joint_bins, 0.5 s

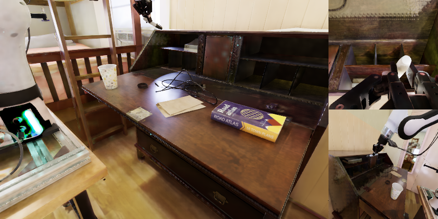R joints 25 -4 -16 -124 -13 147 24, 633 82 298, 46 -4 -89, 8 100 0, 16. Camera -31 -639 268, 65 60 -46, 68 -74 -1

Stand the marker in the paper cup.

132 117 130 125 150 77 117 0
